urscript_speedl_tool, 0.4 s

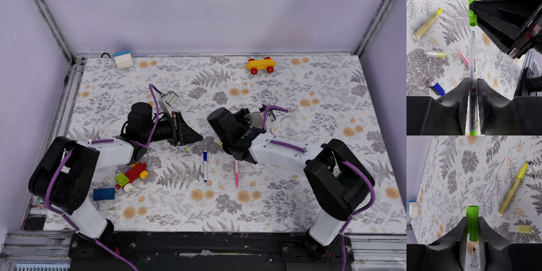R 55 856 551, 15 52 84, 45 72 -52, 14. L -42 858 492, 90 28 35, 43 -73 -53, 9. Camera 978, -2 87 50, 100 3 0

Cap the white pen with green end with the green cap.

speedl(in_tool([-0.013, 0.000, -0.009, 0.00, -0.02, -0.01]), a=5) # right
rq_move(255) # right
speedl(in_tool([-0.001, 0.000, 0.000, 0.00, 0.00, -0.01]), a=5) # left
rq_move(255) # left
